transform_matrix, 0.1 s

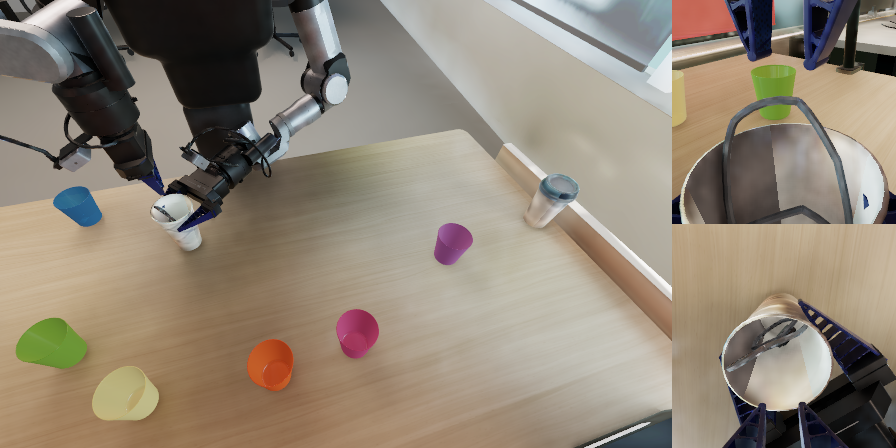R 305 -143 190, -1 -1 -100, -99 -13 1, 21. L 319 -154 109, 66 -75 -3, -75 -66 0, 79. Camera 852 62 645, -61 20 -77, 28 96 2
right matrix: 0.129 -0.992 -0.008 0.305 -0.992 -0.129 -0.005 -0.143 0.004 0.009 -1.000 0.190; gripper: 0.021
left matrix: 0.020 -0.754 0.657 0.319 -0.026 -0.657 -0.753 -0.154 0.999 -0.002 -0.032 0.109; gripper: 0.079

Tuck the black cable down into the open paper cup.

right matrix: 0.070 -0.998 -0.001 0.306 -0.998 -0.070 -0.002 -0.141 0.002 0.002 -1.000 0.212; gripper: 0.022
left matrix: 0.021 -0.755 0.656 0.319 -0.026 -0.656 -0.754 -0.154 0.999 -0.001 -0.034 0.109; gripper: 0.077
